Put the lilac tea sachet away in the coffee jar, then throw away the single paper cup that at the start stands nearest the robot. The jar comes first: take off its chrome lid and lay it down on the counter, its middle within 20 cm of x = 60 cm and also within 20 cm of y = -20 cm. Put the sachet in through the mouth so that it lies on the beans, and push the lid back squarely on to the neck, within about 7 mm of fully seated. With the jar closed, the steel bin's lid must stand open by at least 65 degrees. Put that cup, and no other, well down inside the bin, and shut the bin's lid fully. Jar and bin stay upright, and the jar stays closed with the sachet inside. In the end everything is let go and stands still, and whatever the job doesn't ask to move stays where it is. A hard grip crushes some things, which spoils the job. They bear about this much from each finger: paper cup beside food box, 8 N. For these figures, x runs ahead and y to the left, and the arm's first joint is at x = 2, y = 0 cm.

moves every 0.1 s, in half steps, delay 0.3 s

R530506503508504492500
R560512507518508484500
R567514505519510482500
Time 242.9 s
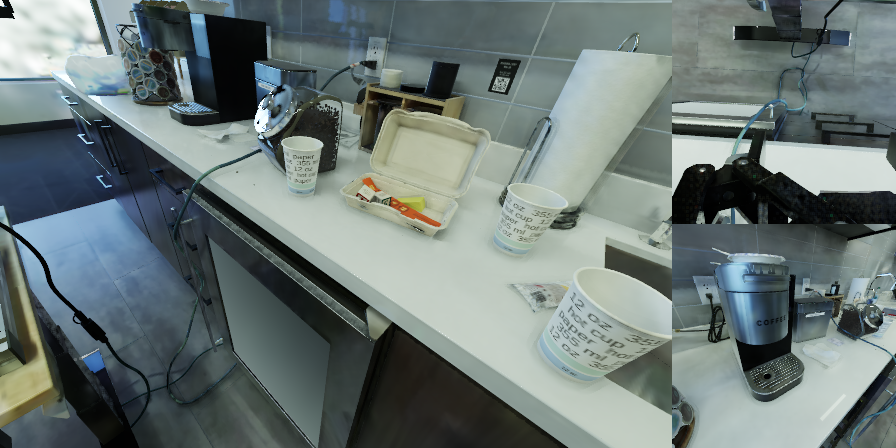C534 R388495408491597476422508562089e335428322

R581516498524514479500
R588514495527514476500
R576512494524512477500
R576512492525514475500
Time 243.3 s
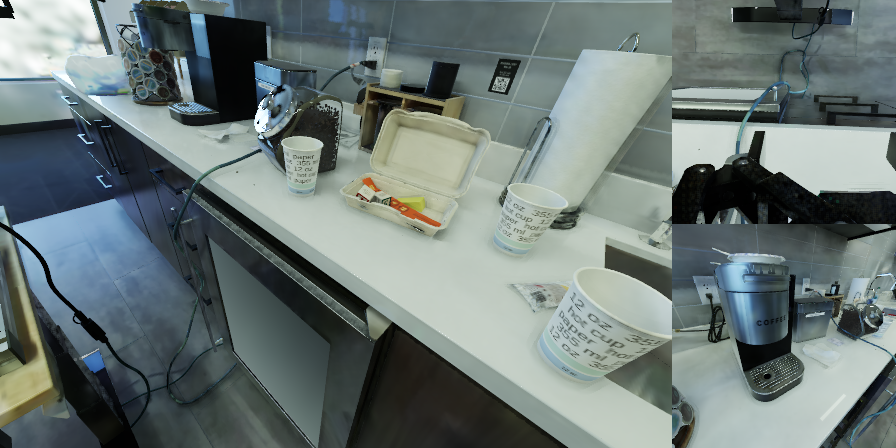C534 R396498411496599484425507565089e334429321

R582514496526514471500
R571512495523512475500
R576514494525514475500
R582514496527516474500
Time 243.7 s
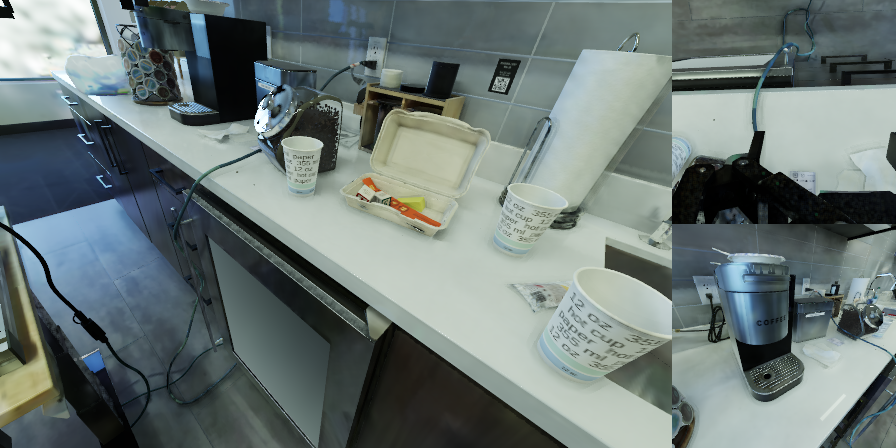C534 R409500412506600497430507571089e333429319

R572510493522514477500
R574512492523514475500
R572510493523514475500
R569510495522514477500
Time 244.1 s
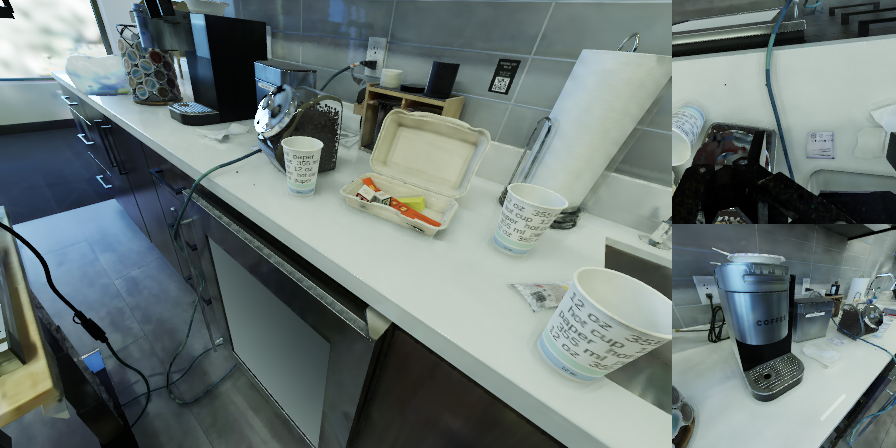C534 R421502413517598509435505576089e331429317

R548506491517510484500
R541504492514508485500
R537500493514508487500
R537500493512508486500
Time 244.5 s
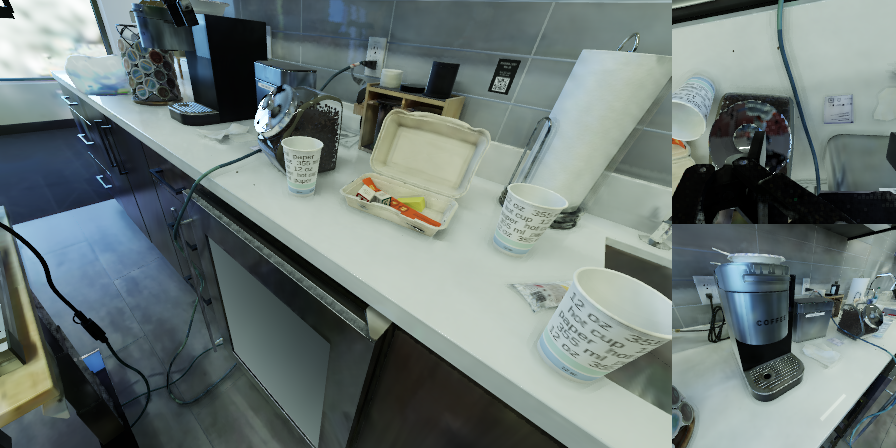C534 R431505414527595517440503580089e331429316

R533500492511508488500
R529500493509508488500
R526500494509506490500
R526500494507506489500
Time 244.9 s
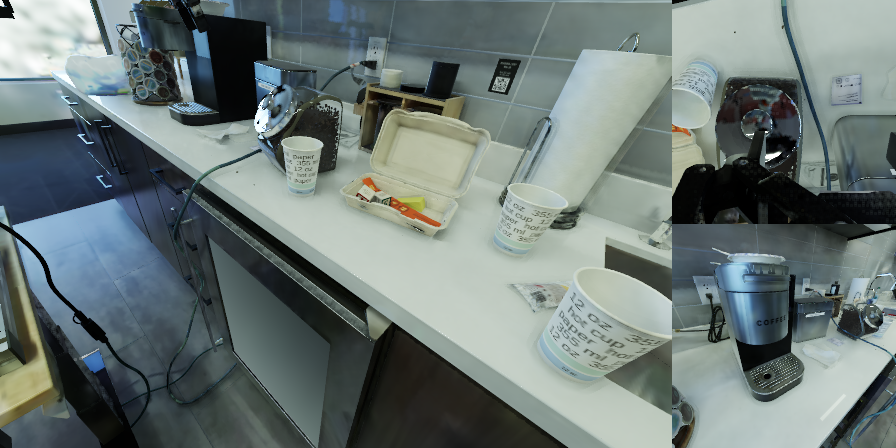C534 R436505414532592522442501581089e331429316

R526500494506506491500
R526500494506506491500
R520500495506504493500
R516502494503504495500
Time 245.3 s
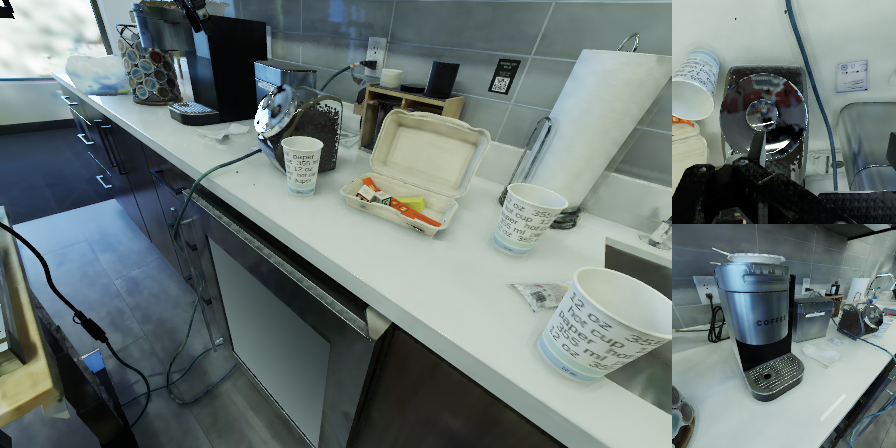C534 R439505414536590525443500582089e330429316

R512502495
R512500495
R512498495
R512498495
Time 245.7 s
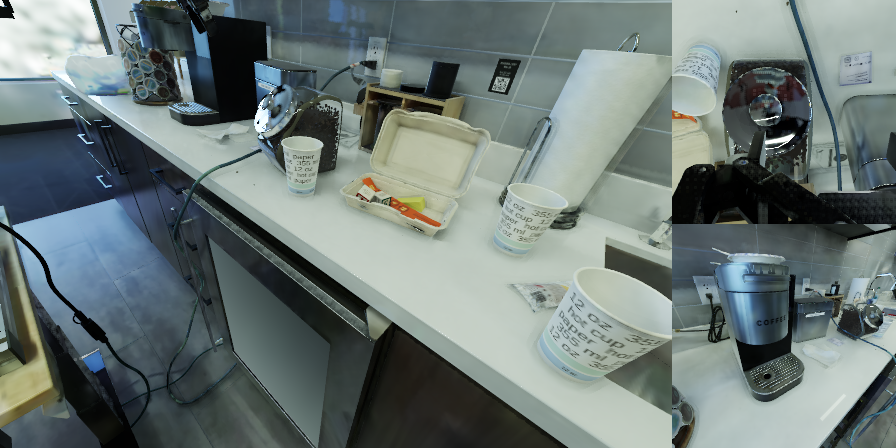C534 R440506414537589526444500583089e330429316

R509500496
R505500497
hold
hold
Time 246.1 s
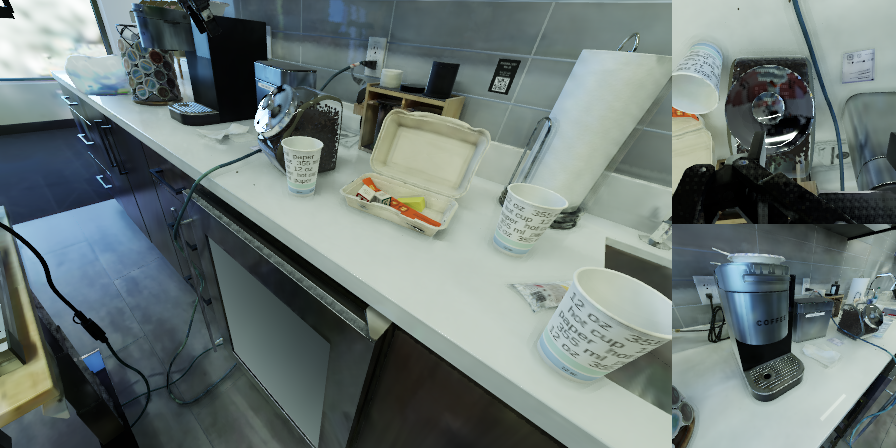C534 R441505414539589526445500583089e330429316

hold
hold
R519522497498498501481
R540544496497496505481
R553560495496496507485
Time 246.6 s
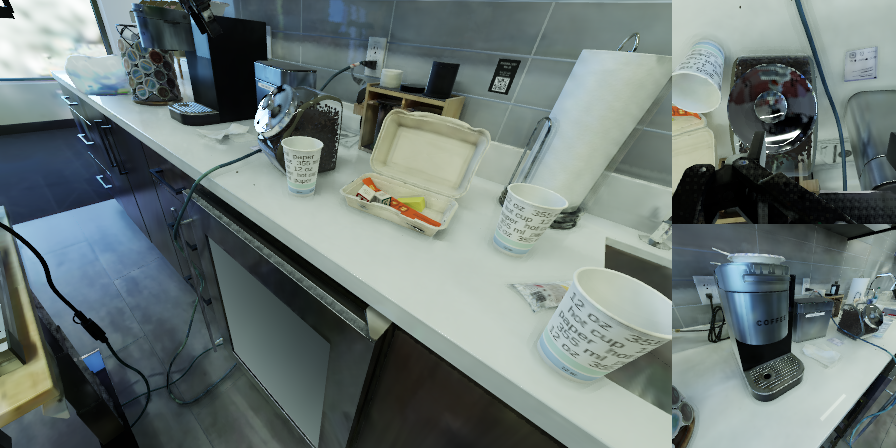C534 R441506413539588526445500584089e331429317

R563570497494492509494
R568572501494492509500
R566564506494490509500
R566564517496492507500
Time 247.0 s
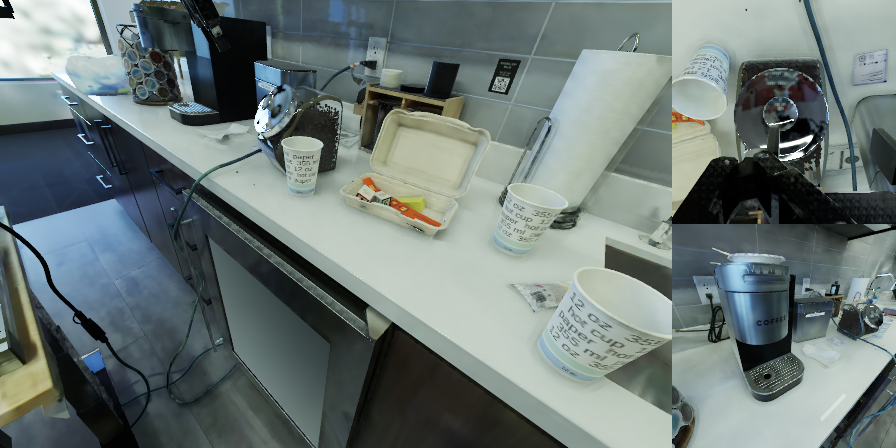C534 R447513411537590524446500584070e336429320

R563560522498492508500
R555556526499492506500
R541540525499492506500
R534532527499494504500
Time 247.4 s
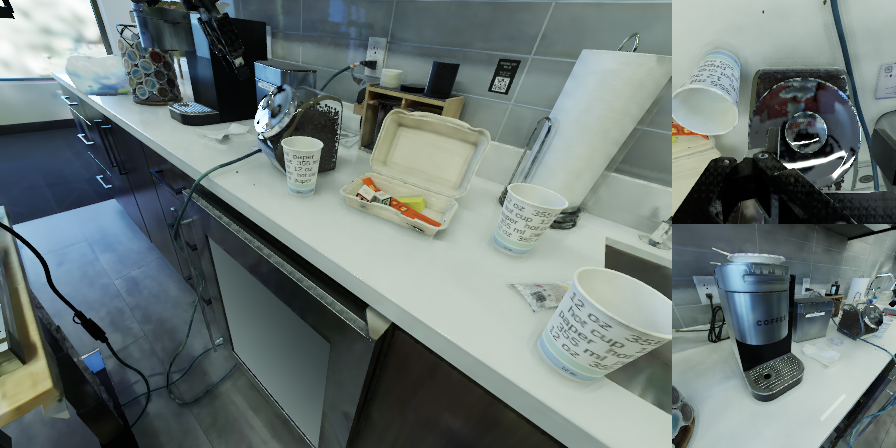C534 R455523410534591522444501583070e344428326

R528524528501494502500
R524520527
R521518524
R519516521
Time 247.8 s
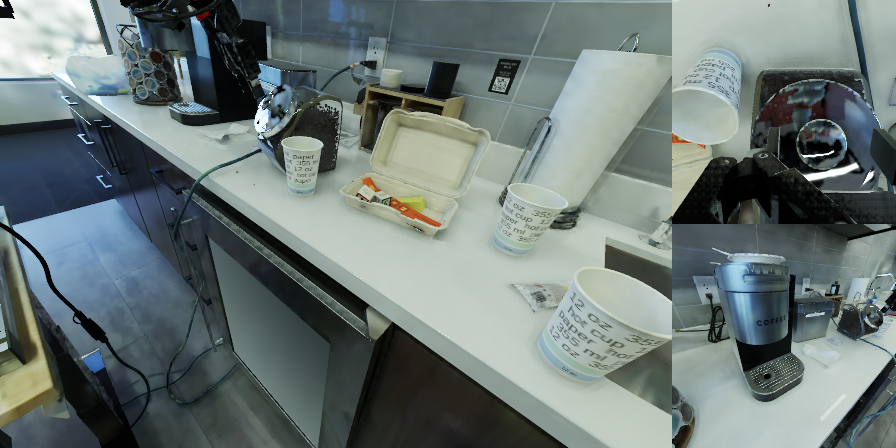C534 R460530411533592521443501582070e351429332

R517514521
R517512521
R515512520
R515512520
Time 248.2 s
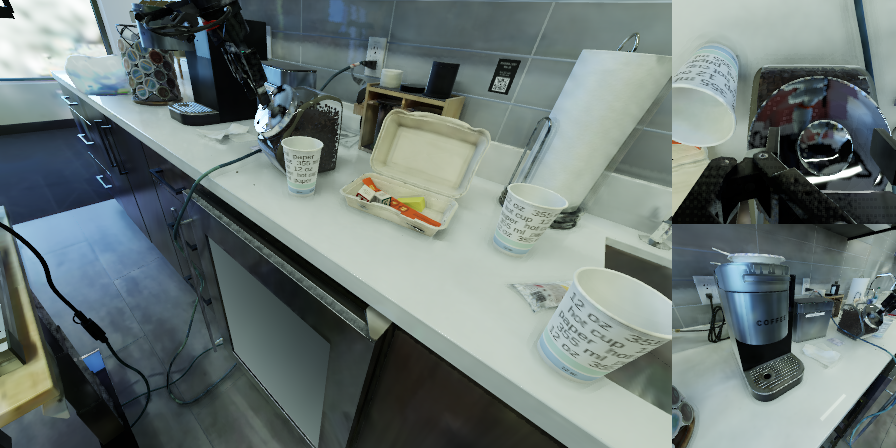C534 R462533413533592521443501582070e354430334

R512506517
R510502517
R507498514
R507496514
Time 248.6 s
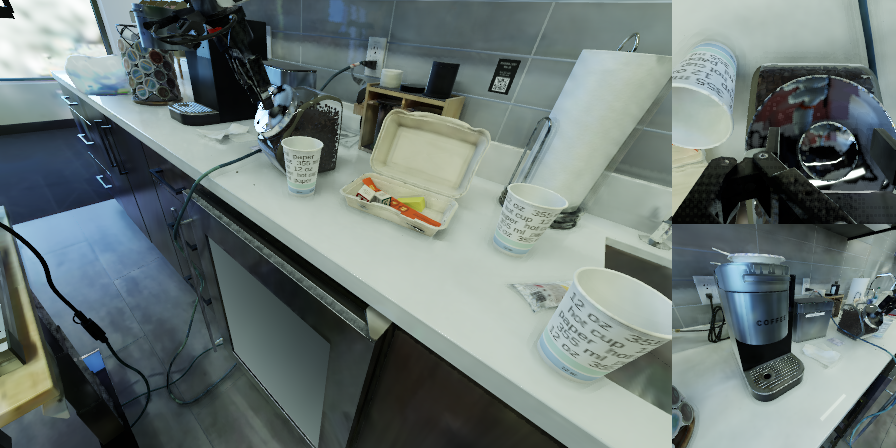C534 R464536414533592521443501582070e356430336

R505496514
R505498512
R503498511
R502500509
